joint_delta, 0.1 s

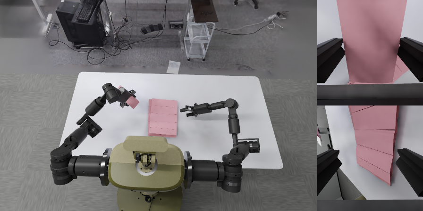R joints -62 55 79 -80 89 94 13, 457 -228 127, 4 79 -62, -1 -62 -79, 76. L joints -133 -90 135 -98 -31 104 -106, 525 163 160, 27 -27 -93, 70 -61 38, 70. Camera -142 -41 1379, 46 0 -89, 4 -100 2

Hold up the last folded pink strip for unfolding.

R500500500500500500500501 L492477497502513496406498
